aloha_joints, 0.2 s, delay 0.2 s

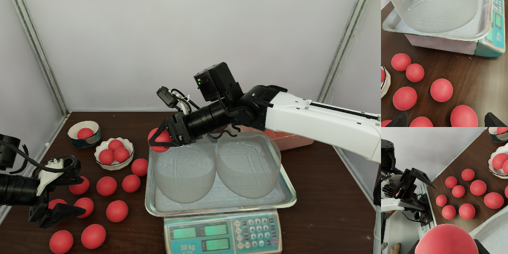R joints 52 111 104 -28 -34 22, 255 83 272, -2 88 -48, 73 -31 -60, 49. L joints -6 43 41 -55 42 56, 172 269 176, 33 -71 -63, -94 -33 -12, 79. Camera -162 14 657, 77 -1 -64, -1 -100 0
[-0.098, 0.755, 0.709, -0.958, 0.730, 0.971, 0.84, 0.915, 1.929, 1.811, -0.492, -0.590, 0.391, 0.52]

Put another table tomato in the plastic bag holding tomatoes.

[-0.160, 0.831, 0.610, -1.101, 0.451, 1.052, 0.85, 0.846, 2.146, 2.254, -1.073, -0.595, -0.529, 0.49]
